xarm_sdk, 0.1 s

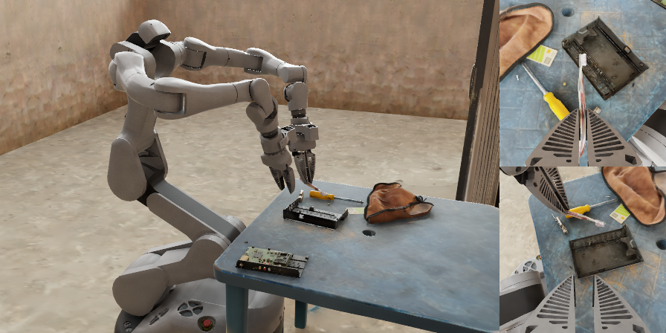R 504 -31 128, 14 38 -91, 92 -40 -3, 32. L 529 176 82, 23 -22 -95, -71 -71 0, 11. Camera 956 -1671 824, -32 88 -34, 94 34 0
right.set_servo_cartesian([504.3, -30.6, 128.3, -178.2, -24.0, 65.8])
right.set_gripper_position(229)
left.set_servo_cartesian([529.0, 176.2, 82.2, -179.8, -18.4, -45.1])
left.set_gripper_position(75)

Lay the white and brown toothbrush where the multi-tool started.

right.set_servo_cartesian([504.6, -54.5, 124.6, -178.1, -23.5, 62.0])
right.set_gripper_position(235)
left.set_servo_cartesian([522.4, 157.1, 79.6, -179.9, -17.7, -46.5])
left.set_gripper_position(0)
